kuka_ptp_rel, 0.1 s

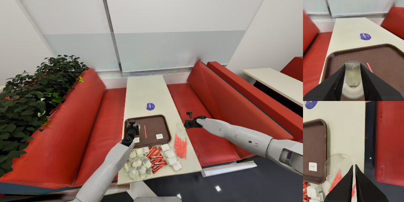R joints -48 -51 80 80 -100 -31 -17, 633 -249 76, 39 27 -88, 13 -96 -24, 6. L joints 2 28 -28 -90 35 11 -20, 625 202 102, 91 -8 -41, -8 -100 0, 38. Torso joints -111. Base. Camera 159 61 847, 72 -1 -70, -1 -100 0

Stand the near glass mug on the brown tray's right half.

R: GRIP(0.0)
L: PTP_REL {A1 0.02, A2 -0.07, A3 -0.04, A4 0.42, A5 -0.14, A6 -0.40, A7 0.09}
L: GRIP(27.6)
